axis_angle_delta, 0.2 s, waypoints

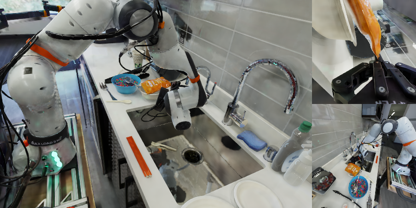R 611 257 92, 32 95 6, 17 -11 98, 3. Camera 110 -602 609, 36 75 -55, 92 -39 7

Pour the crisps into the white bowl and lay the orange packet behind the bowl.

position: -0.3 -1.7 5.4; rotation: -0.08 -0.82 -0.56 17.0; gripper: 0.1
